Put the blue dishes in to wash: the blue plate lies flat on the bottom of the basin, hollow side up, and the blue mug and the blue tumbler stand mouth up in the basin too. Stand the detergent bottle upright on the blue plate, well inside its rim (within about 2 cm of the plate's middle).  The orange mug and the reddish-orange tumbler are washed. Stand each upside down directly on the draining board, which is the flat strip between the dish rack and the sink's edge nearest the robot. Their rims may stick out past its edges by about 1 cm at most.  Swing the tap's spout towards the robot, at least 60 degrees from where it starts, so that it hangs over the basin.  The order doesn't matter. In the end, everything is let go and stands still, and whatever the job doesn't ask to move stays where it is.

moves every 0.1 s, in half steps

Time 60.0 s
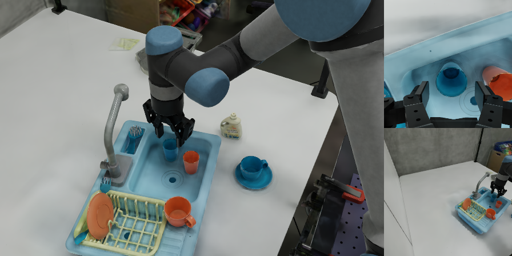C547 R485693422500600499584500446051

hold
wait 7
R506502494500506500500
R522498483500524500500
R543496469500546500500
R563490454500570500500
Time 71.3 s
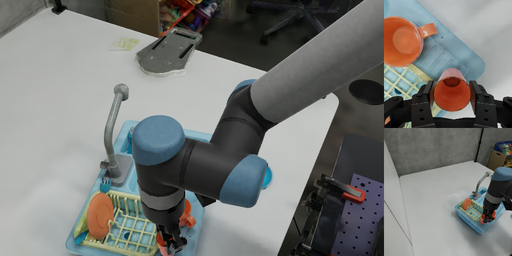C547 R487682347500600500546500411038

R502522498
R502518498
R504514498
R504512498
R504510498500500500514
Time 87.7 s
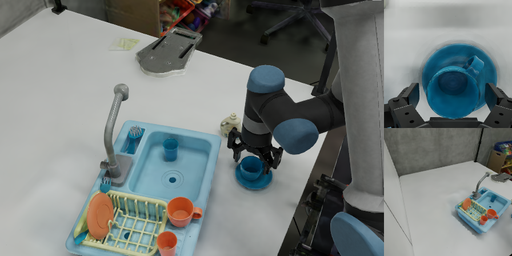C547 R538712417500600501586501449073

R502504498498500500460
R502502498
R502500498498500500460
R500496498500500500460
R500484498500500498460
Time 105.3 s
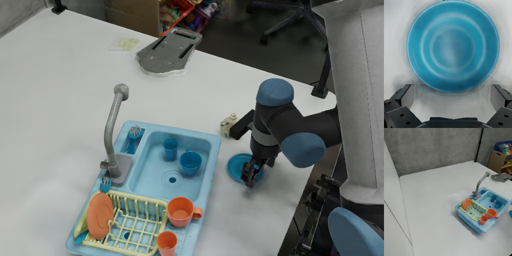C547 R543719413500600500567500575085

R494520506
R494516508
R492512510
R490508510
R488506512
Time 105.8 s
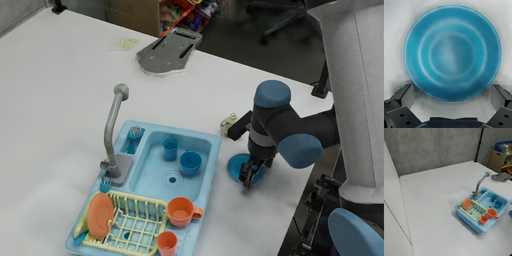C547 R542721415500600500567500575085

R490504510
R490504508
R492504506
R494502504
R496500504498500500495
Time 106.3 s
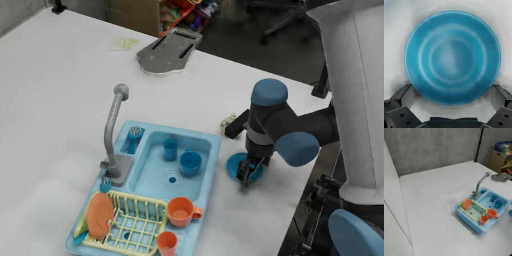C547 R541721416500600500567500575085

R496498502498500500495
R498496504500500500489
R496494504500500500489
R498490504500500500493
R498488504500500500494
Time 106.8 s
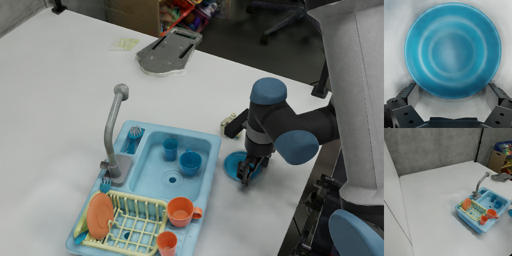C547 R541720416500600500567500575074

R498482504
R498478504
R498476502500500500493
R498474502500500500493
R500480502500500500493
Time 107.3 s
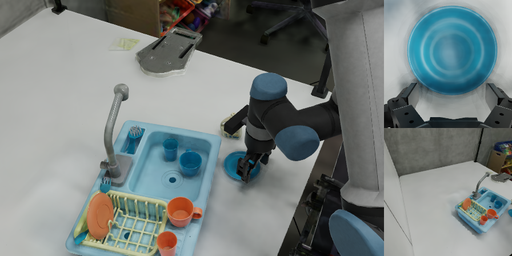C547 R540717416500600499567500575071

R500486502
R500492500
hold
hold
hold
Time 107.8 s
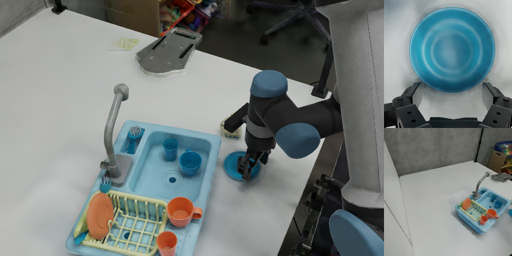C547 R540716416500600500567500575067

hold
hold
R502512500500500500518
R504522498500500500518
R504528496500500500518
R504530496500500500518
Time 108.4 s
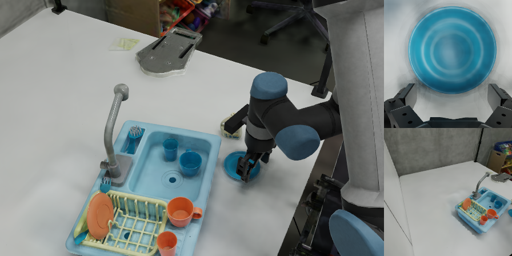C547 R540717416500600500567500575078

R504530498500500500506
R502526500
R500522502
R496516504
R494512508
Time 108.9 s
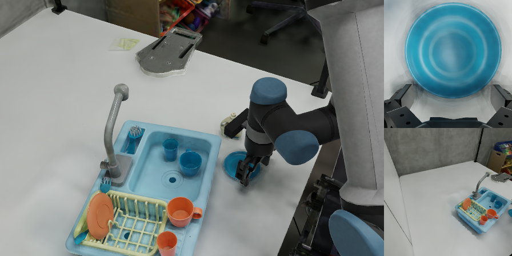C547 R540720416500600500567500575085

R492510510
R490508510
R490506508
R490506508
R492504506
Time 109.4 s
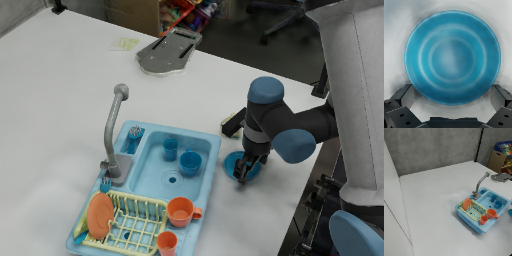C547 R539721417500600500567500575085

R494502504
R496500502500500500495
R496498502500500500495
R496496502500500500489
R496494504500500500489
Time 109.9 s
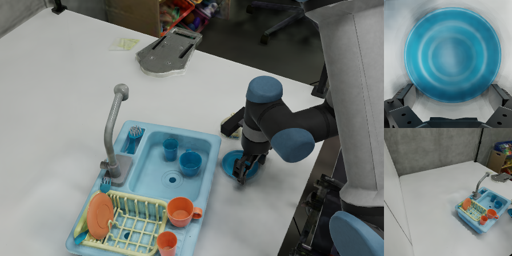C547 R539721418500600500567500575080

R498492504500500500493
R498488504500500500494
R498484504
R498478504
R498476502500500500493
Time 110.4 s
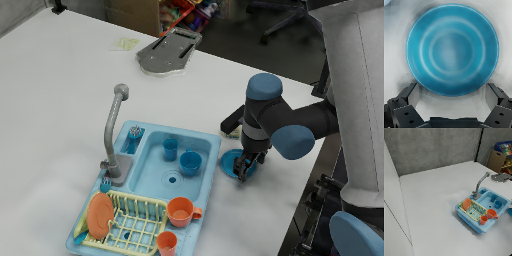C547 R538719418500600500567500575074

R498474502500500500493
R500480500500500500493
R500488500
R500492500
hold
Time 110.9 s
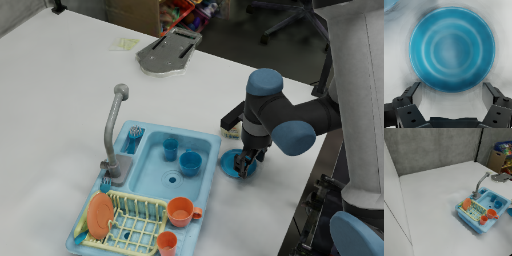C547 R538716418500600500567500575067

hold
hold
hold
hold
R504502502500490500518
R506504504500480500518
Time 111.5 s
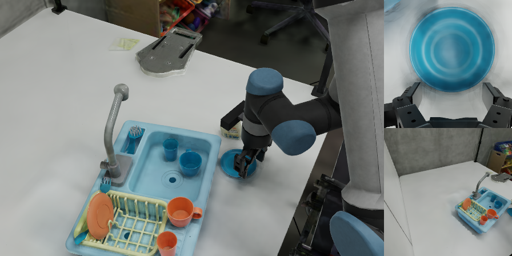C547 R538716418500600500566500575067

R510506506500470500518
R512508510500464500518
R510514508500470500506
R508518506500480500500
R506522504500488500500
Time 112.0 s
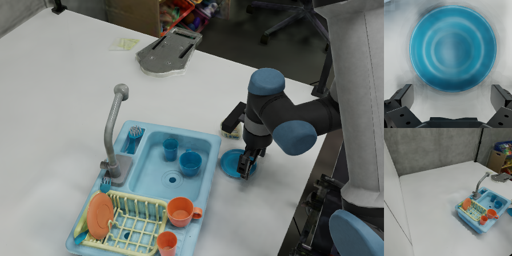C547 R539717419500600500554500584085

R504522502
R502522502
R502522502
R502520502
R500518502
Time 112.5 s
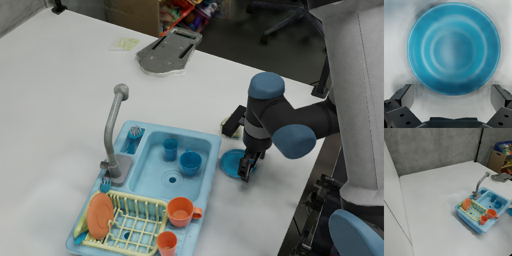C547 R540719419500600500552500585085

R500516504
R498516504
R498512504
R496510504
R496508504
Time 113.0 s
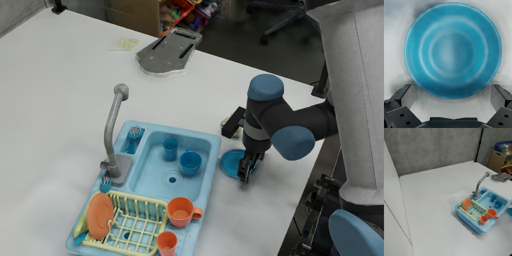C547 R539721419500600500552500585085

R494506504
R494506504
R494506504
R494506504
R492506504
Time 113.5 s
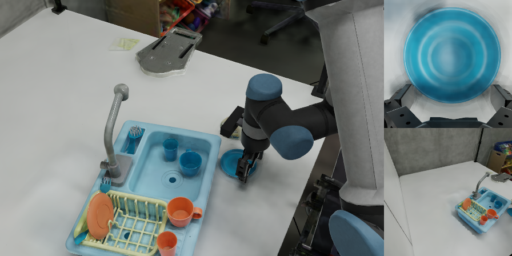C547 R538721420500600500552500585085

R494506502
R494504502
R494504502
R496504502
R496504502
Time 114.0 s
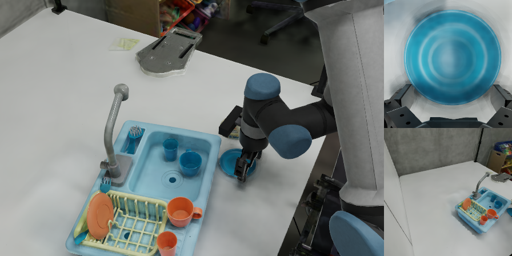C547 R538721421500600500552500585085

R496504502
R498504502
R498504500
hold
R498502500
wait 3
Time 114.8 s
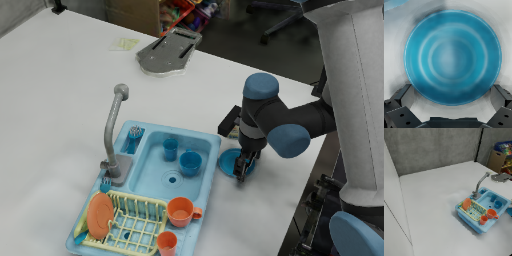C547 R537721421500600500552500585085

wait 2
R500500500500500500494
R500500500500500500494
R500500500500500500494
hold
R502494498
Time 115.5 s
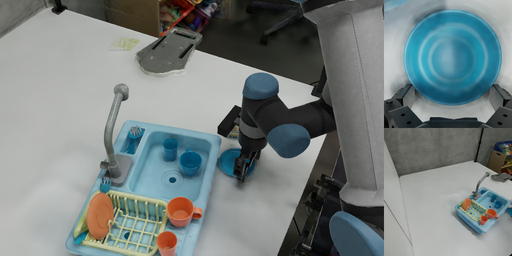C547 R537721421500600500552500585082

R502494498
R502494498
R502494498
R502496500
R502496500
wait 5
R502496502
R506490502
R516484502
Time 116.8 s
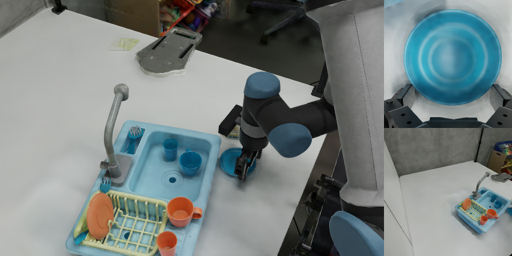C547 R538720420500600500552500585082

R524478499
R522480499
R518486497
R510492498
R506496498
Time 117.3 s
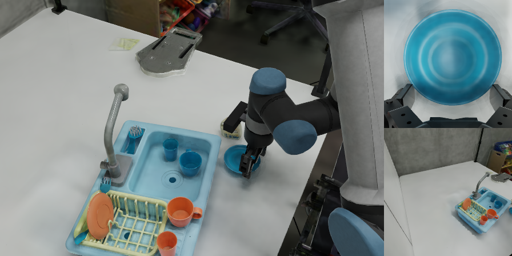C547 R540717421500600500552500585082

hold
hold
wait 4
R500488500
R498476500
R498464500
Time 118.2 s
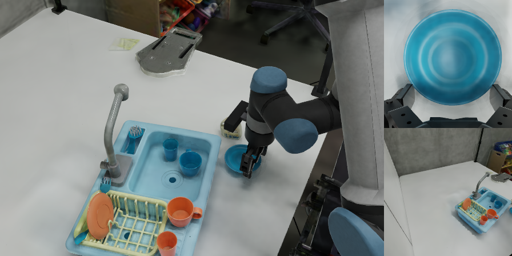C547 R541716420500600500552500585082

R500458500
R500454500
R500456500
R500454500
R500454500
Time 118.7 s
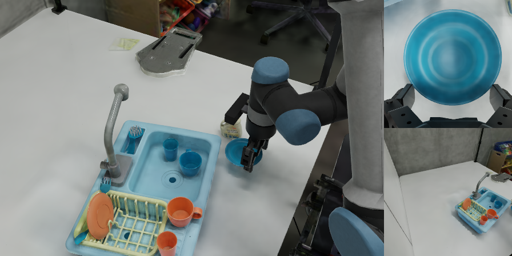C547 R541709420500600500552500585082

R500452500
R500452500
R500450500
R500456500
R500454500
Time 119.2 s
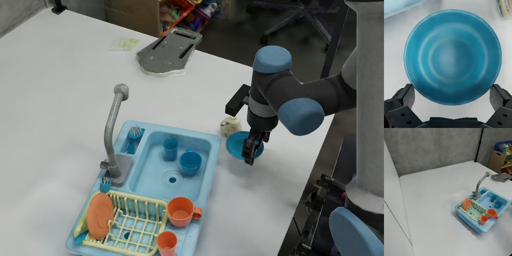C547 R541702420500600500552500585082

R500454500
R498452500
R498452502
R498450502
R498454502
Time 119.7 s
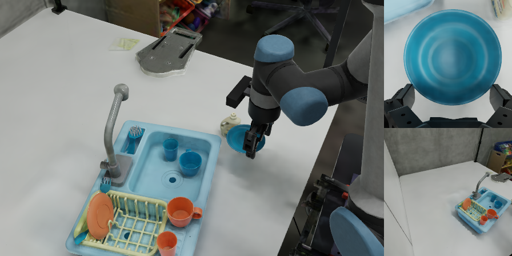C547 R541696420500600500552500585082

R498458502
R498462502
R498474504
R498482504
R498490504
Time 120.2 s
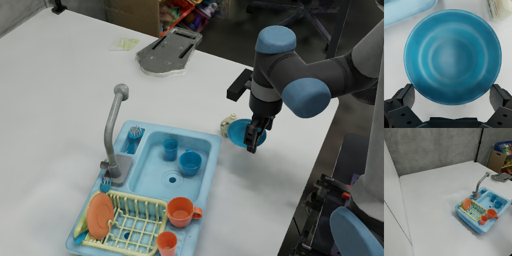C547 R541691420500600500552500585082

R498494504
R498496502
R498498502
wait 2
R490500502500494500500
R468500501500478500500
R434504500500454500500
R392508493500426500500
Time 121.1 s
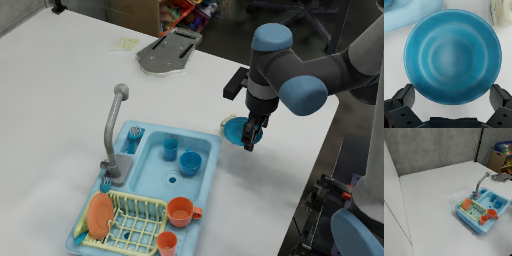C547 R537690421500600500546500589081

R351512482500400500500
R317516467498378500500
R292520448498364500500
R280524430498358498500
R283526414498360498500
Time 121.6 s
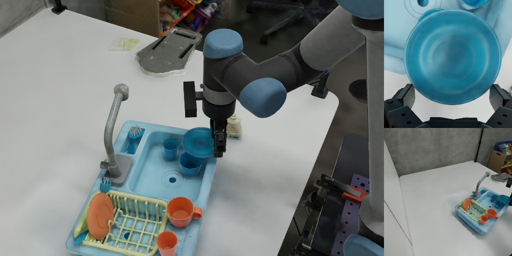C547 R511691417500600500486500599081

R299526406498370498500
R329526407500388498500
R372522422500414498500
R416518444500442500500
R453514465498466498500
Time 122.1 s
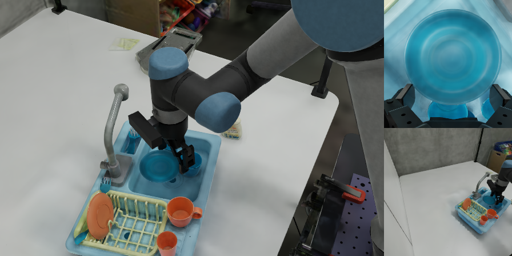C547 R487694405500600501438499578081

R477512481498482498500
R490510488498492498500
R498508492
R500508494
R502508494
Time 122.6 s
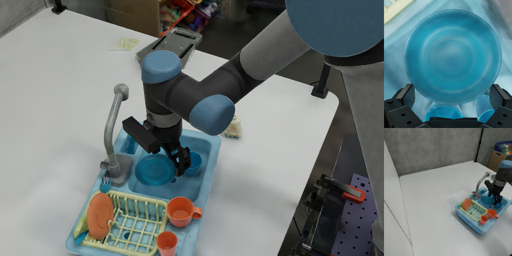C547 R484694404500600500433500575081

R502506496
R502504498
hold
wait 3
R500510502500496500500
R498522502500492500500
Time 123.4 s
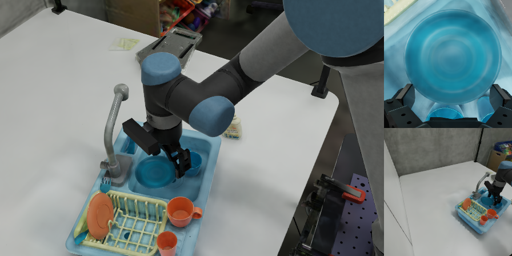C547 R485695403500600500433501574081

R498534504500490500500
R498534504500490500500
R498538504500492502500
R498540504
R498544504
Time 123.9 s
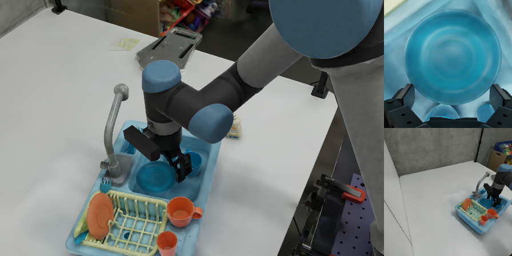C547 R484701403500600500430500571081

R500548502
R500548502
R500540502
R500536502
R500532502
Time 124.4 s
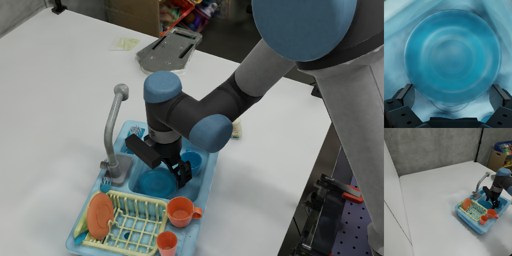C547 R484707403500600499429500571081

R500526502
R500522504
R500516504
R500512504
R500508504
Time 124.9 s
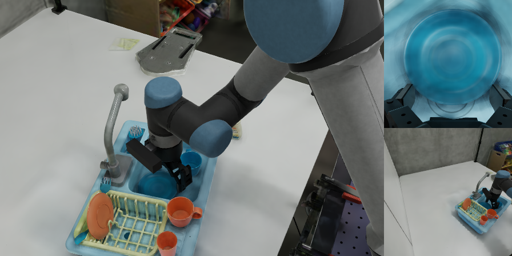C547 R484710403500600499429500571081

R500504504
R500502504502500500504
hold
R502500506
R504498506
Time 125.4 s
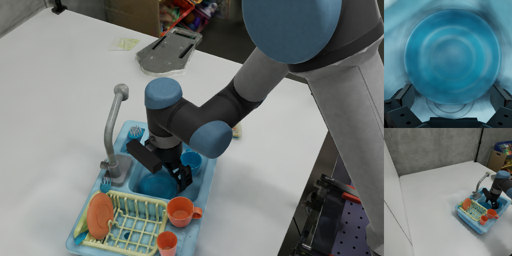C547 R484711404500600500429500571084

R506492508
R508486510
R508474508
R506464506
R504454504
